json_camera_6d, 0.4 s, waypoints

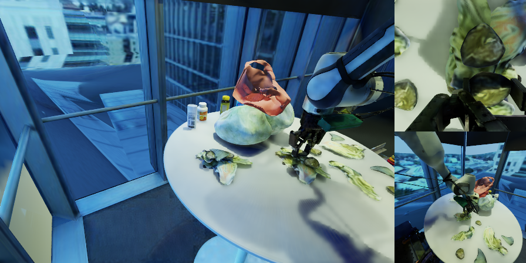R 385 78 710, -5 87 49, -95 11 -29, 54. Camera 444, 5 -87 -48
{"arm": {"position": [0.385, 0.078, 0.710], "rotation": [0.305, 0.476, -0.825, -0.951, 0.110, -0.289], "gripper": 0.054}}

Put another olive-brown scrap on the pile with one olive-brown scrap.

{"arm": {"position": [0.385, 0.080, 0.713], "rotation": [0.305, 0.476, -0.825, -0.951, 0.108, -0.289], "gripper": 0.066}}
